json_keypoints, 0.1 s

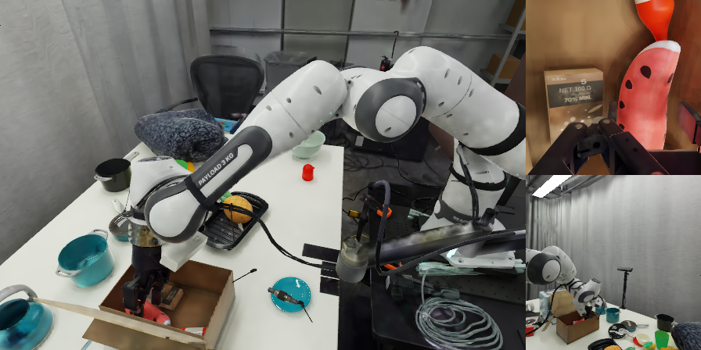R 695 389 48, 1 42 -91, 3 90 42, 60. Camera 352 686 686, 20 -79 -58, -97 -25 0
{"arm": {"points": [694.2, 337.7, 156.7, 693.7, 352.7, 31.1, 696.3, 424.7, 64.9]}}

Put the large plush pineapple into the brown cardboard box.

{"arm": {"points": [689.3, 319.4, 217.7, 688.3, 334.2, 92.1, 691.0, 406.4, 125.9]}}
